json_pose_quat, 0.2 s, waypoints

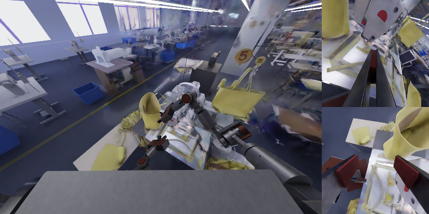R 514 0 332, 11 54 -83, 93 -35 -10, 62. L 425 -40 185, 75 -51 -42, -23 -80 56, 0. Base. Camera 59 -3 932, 70 0 -71, -1 -100 0
{"right": {"position": [0.514, 0.000, 0.332], "rotation": [0.202, -0.793, -0.535, -0.208], "gripper": 0.062}, "left": {"position": [0.425, -0.040, 0.185], "rotation": [0.317, 0.843, 0.029, 0.434], "gripper": 0.000}, "base": [0.000, 0.000, 0.000]}

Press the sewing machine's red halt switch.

{"right": {"position": [0.514, 0.001, 0.332], "gripper": 0.060}, "left": {"position": [0.425, -0.040, 0.186], "rotation": [0.317, 0.843, 0.028, 0.434]}, "base": [0.018, -0.006, 0.029]}
